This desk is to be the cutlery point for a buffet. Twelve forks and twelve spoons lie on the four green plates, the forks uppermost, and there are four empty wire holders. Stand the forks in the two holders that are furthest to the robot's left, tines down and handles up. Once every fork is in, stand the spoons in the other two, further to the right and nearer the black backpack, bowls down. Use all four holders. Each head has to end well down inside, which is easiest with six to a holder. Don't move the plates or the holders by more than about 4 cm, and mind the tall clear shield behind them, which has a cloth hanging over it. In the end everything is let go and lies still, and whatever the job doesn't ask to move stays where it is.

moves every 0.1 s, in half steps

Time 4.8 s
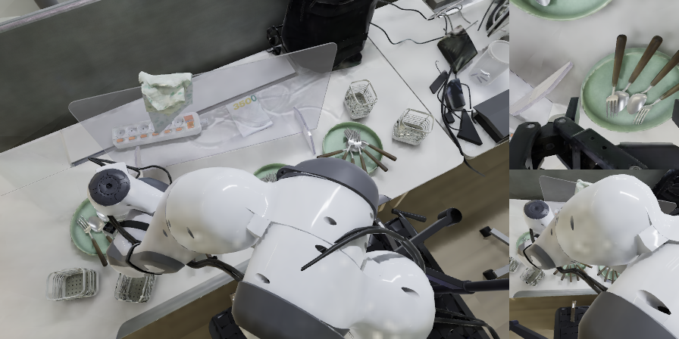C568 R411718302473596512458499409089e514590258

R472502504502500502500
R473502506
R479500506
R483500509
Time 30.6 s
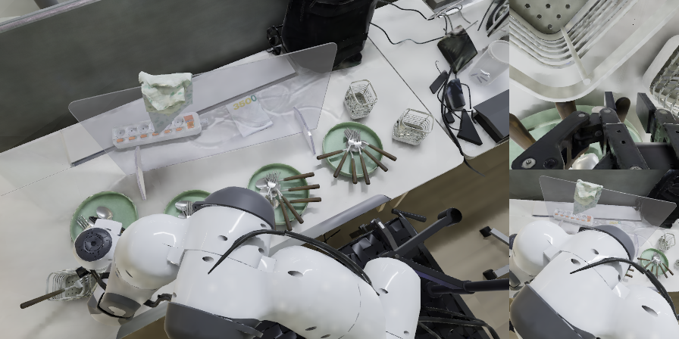C568 R387749271466594499426473439028e489612256

R506496498
R504496500
R504498500
R504498500
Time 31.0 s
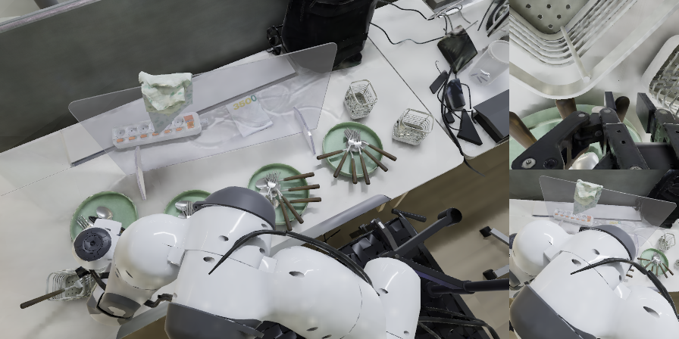C568 R387749271467594499426473439028e489612256

hold
hold
hold
hold
hold
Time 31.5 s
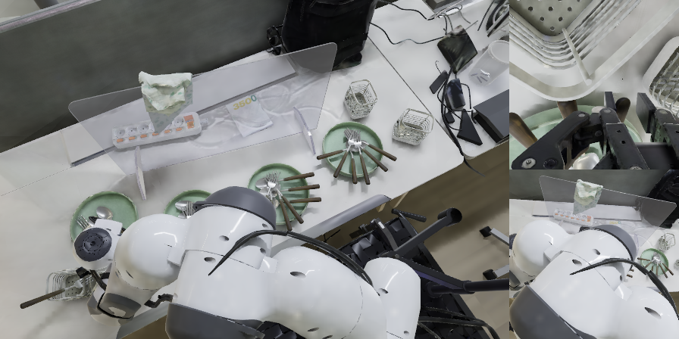C568 R388749271467594499426473439028e490611256

R500502502500500502472
R500502502500500502472
R500502502500500502475
R498500502500500502486
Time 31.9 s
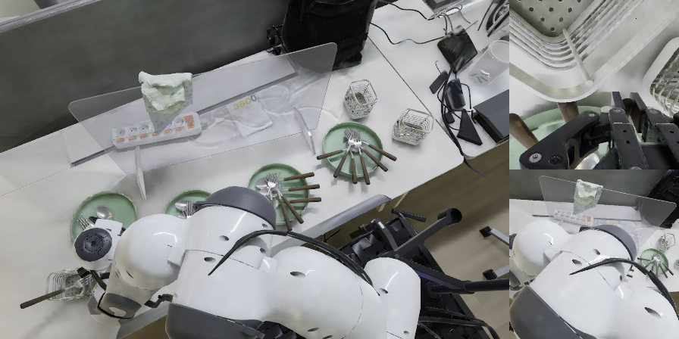C568 R388749271467594499426473439015e490611256

R498500502500500502486
R498500502500500502486
hold
hold
hold
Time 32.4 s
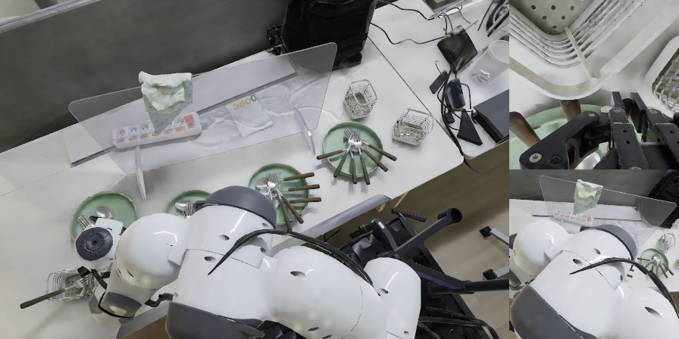C568 R388749271467594499426473439014e490611256

R496500498
R498492496
R498486496
R500470498
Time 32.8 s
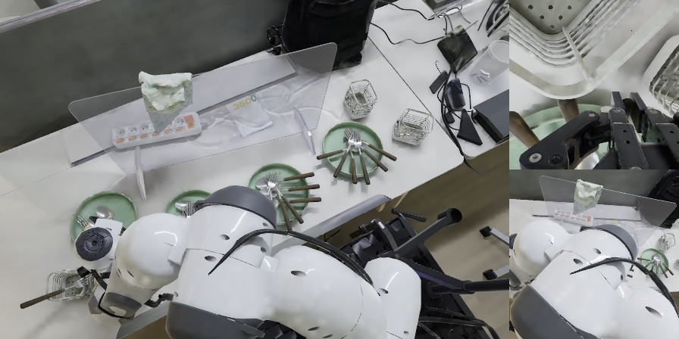C568 R388748271466594499426472439014e490611256

R500456500
R504434500498504496490
R508420499496506494490
R518410497489516485490
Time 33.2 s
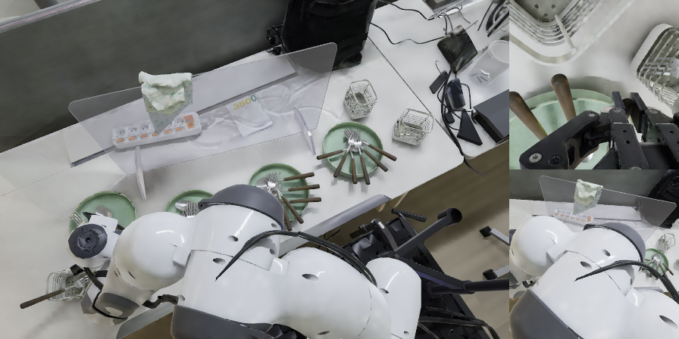C568 R386742272465594499426472439014e492608256

R526406496484526479490
R531412494478534474490
R528418496476540472490
R518428497472544472490
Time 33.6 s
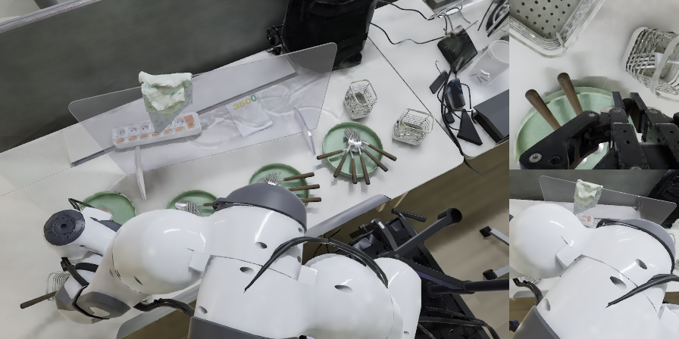C568 R390728270475597493415475454014e499599253

R508436497470546472490
R494438494468546474490
R485438491468546475490
R475436486465544479490
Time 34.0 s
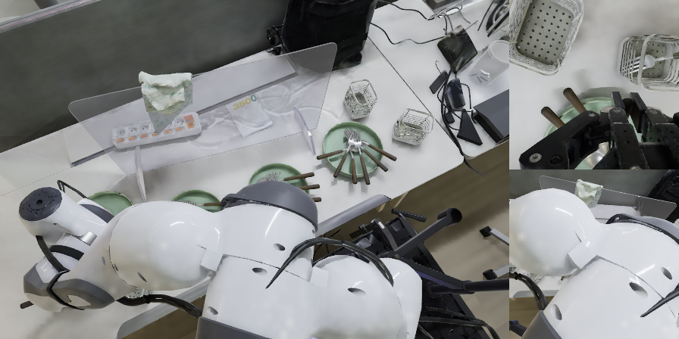C568 R391718269483597481405479476014e501597253

R471434482465544481490
R465434479463544483490
R464432477461544483490
R460434475459544485490
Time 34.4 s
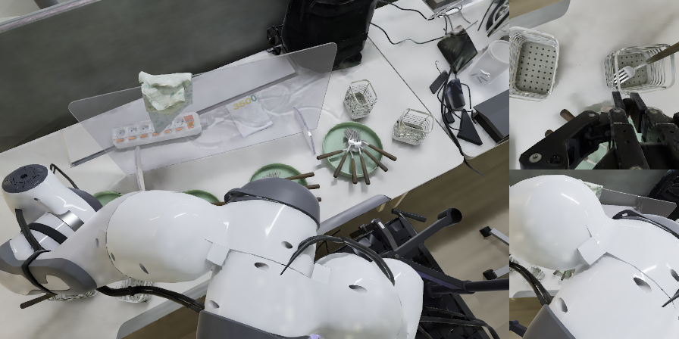C568 R387708265484593467402482499014e502597254

R458434475459544487490
R458438477459544489490
R458442477459544491490
R459444479458544493490
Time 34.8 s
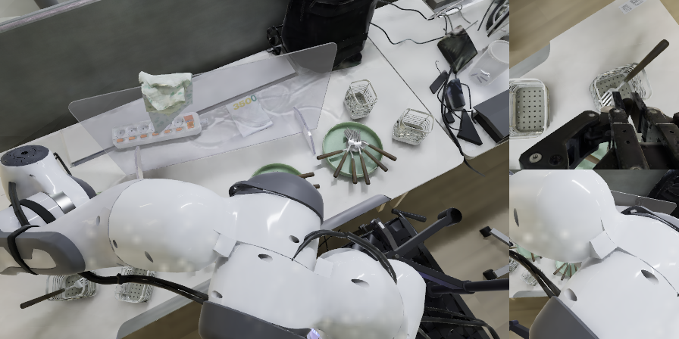C568 R382698261477585453403486522014e503597256

R461446479458542495490
R465448481456542497490
R469448484456540499490
R473450486458540501490
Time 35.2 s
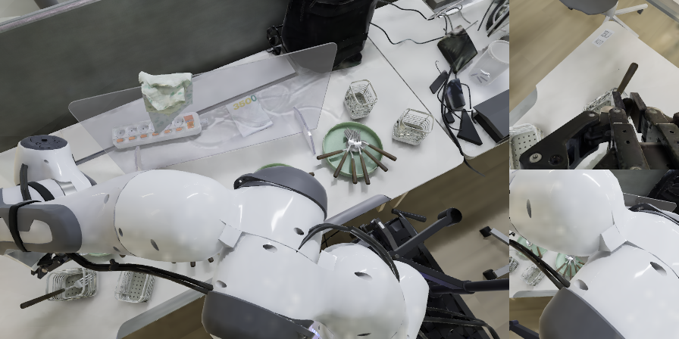C568 R376690259464573442410490543014e504597258

R479454486458540503490
R477462480460542505490
R476466476462542505490
R480480474472532504490
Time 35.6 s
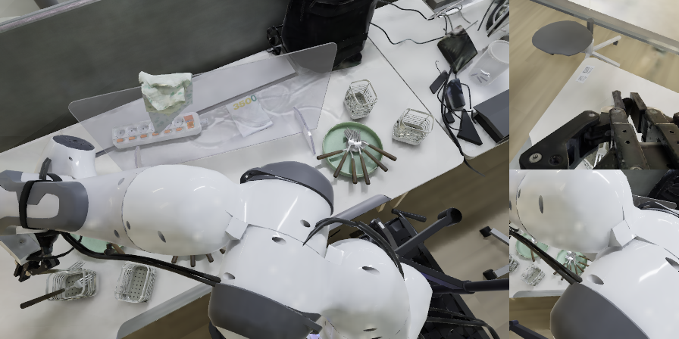C568 R371685256449558437421497561014e506596259

R486490475482520503490
R490496479490512501490
R489496485492510499490
R491496489494508500490
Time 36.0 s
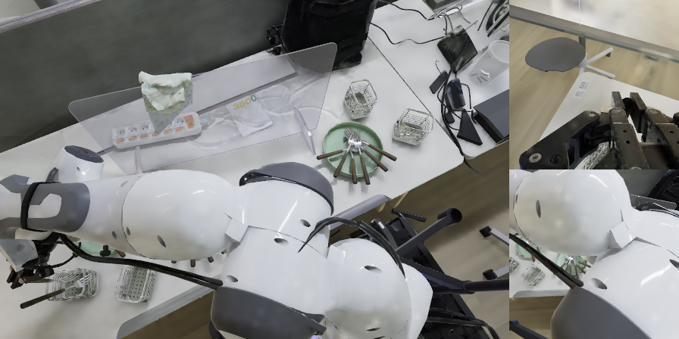C568 R369684253443553437425499566014e506596259

R491498489496506500490
R489502489
R491502489
R490502493
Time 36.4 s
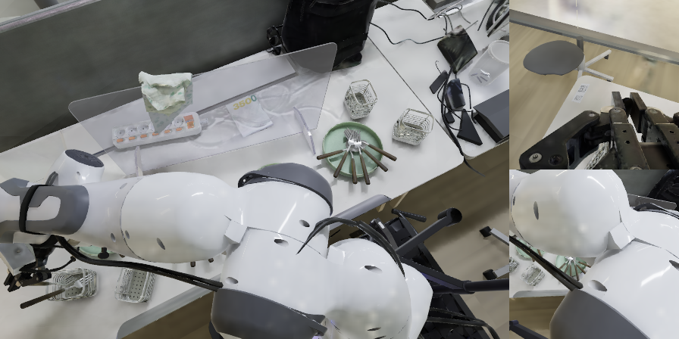C568 R368684252442552437426499567014e506596259

R492502495
R494502498
R494502498
R494502498
R494502498
R494504498
R494504500
R496504500
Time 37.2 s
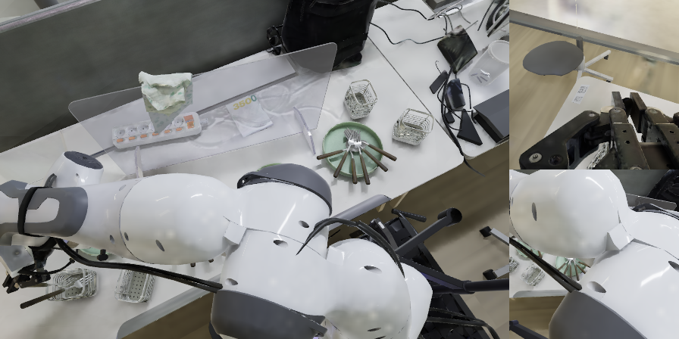C568 R368684251442552437426499568014e506596258

R496502502
R496500504
R496500504
R496498504
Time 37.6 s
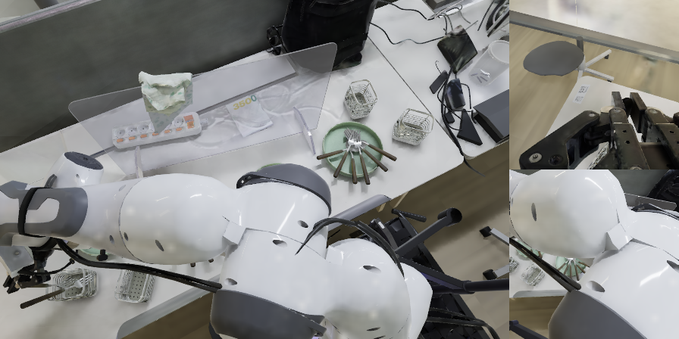C568 R368684251442552437427500568014e506596259

R496498504
R496498502
hold
hold
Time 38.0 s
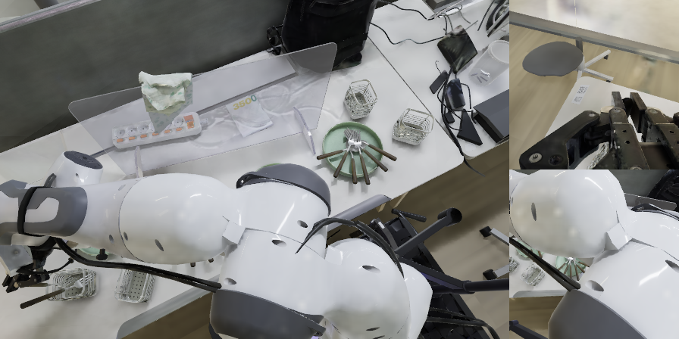C568 R368684251442552438427500568014e505596259

hold
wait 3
R500514506
R499530510
R499552510
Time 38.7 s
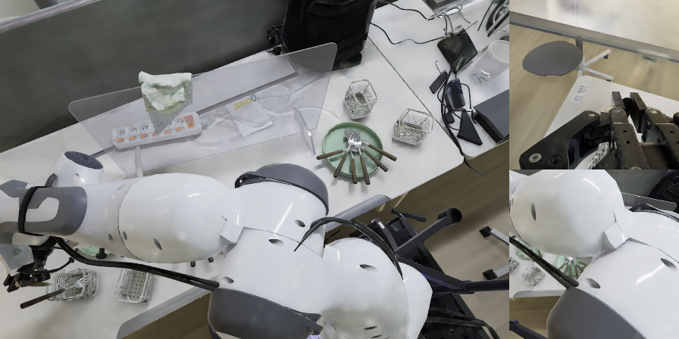C568 R367686252442552438427501569014e504597259

R499568508
R500574506
R500568506
R498554506502498506490
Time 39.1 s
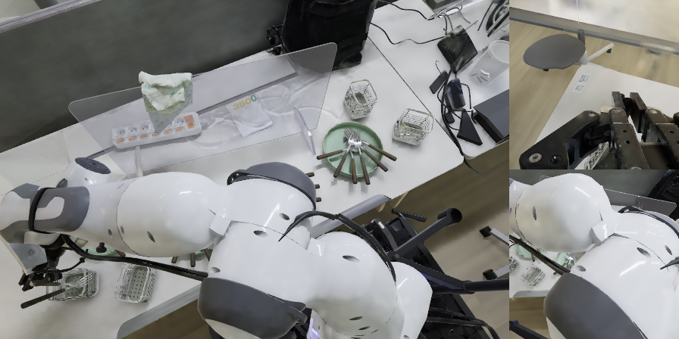C568 R368697252443553437427503568014e501601261

R496542506502498506490
R496534506502498506490
R496526506502500506490
R496520506502500506490
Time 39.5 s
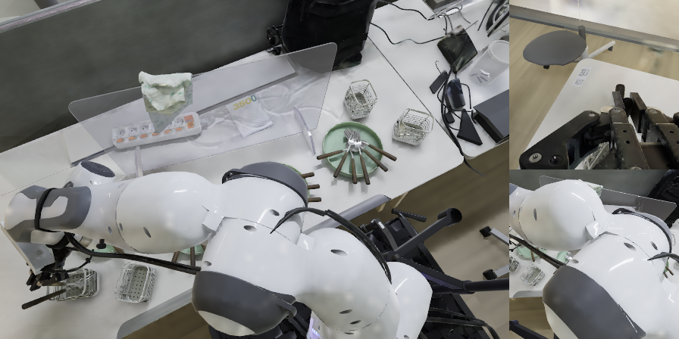C568 R368702253444553437427504568014e499603263

R496514504501500508490
R498514504503500508490
R498514504504500506490
R498516504504500506490
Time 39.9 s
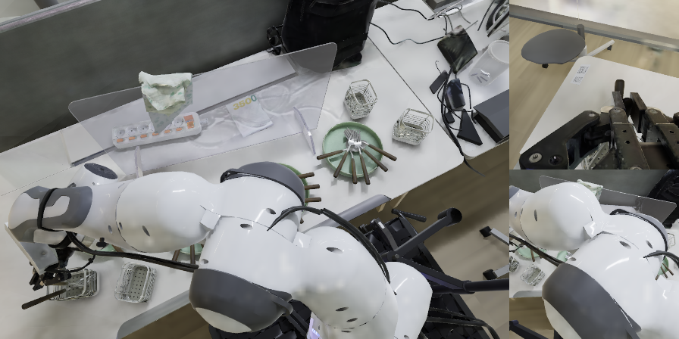C568 R368705253444553437427503568014e498605264

R498512502502500506490
R498506502502500506490
R496502502502500506490
R496498502502500506490
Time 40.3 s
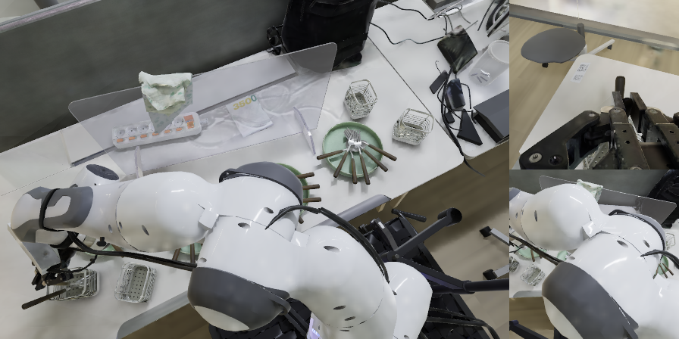C568 R368707253444553437427503568014e498605264

R496496502502500506490
R498496502502500506490
R498498500502498506490
hold
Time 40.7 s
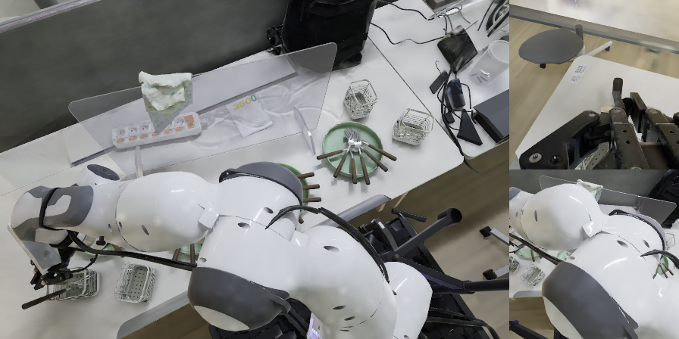C568 R368706253443553437427501568014e498605264

hold
hold
hold
hold
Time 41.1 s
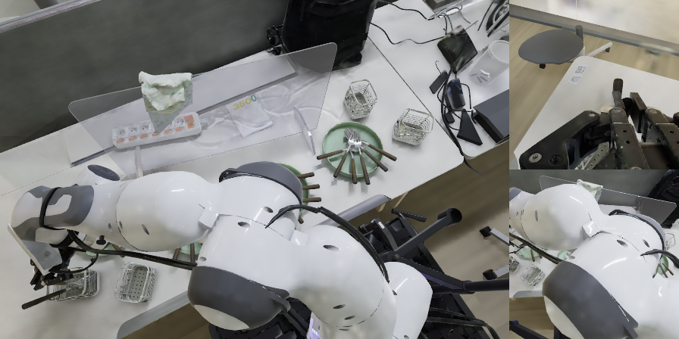C568 R368706253443552437426500568014e498606264

hold
hold
hold
hold
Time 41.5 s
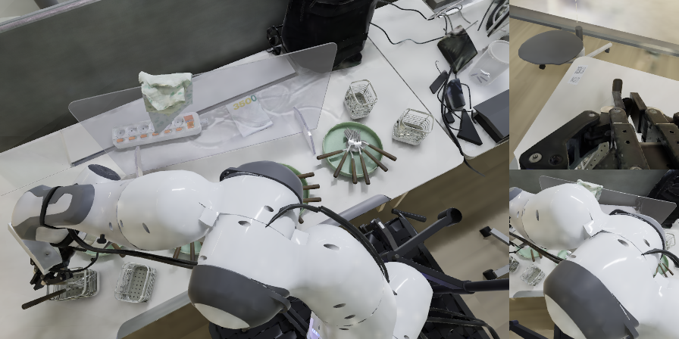C568 R368706253442552437426500568014e498606264

R502500500500500500516
R502500500500500500516
R502500500500500500516
R502500500500500500507
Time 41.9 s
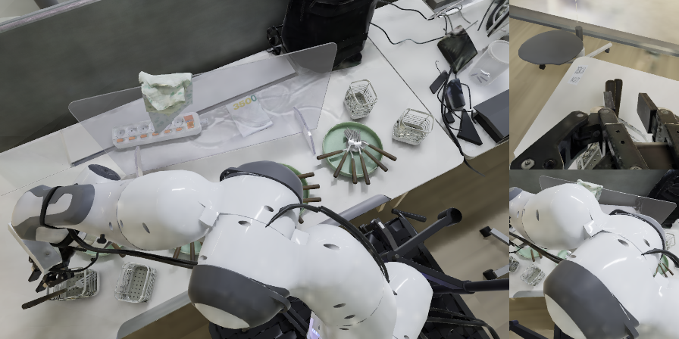C568 R368706253442552437426500568031e498606264

hold
hold
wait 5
R508490505
R513478509
